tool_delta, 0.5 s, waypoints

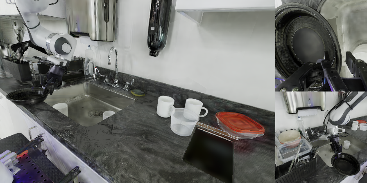R -494 333 729, -33 88 -35, 61 48 64, 32. Camera 360, 3 37 93, 100 -8 0

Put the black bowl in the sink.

R500498496500500500468
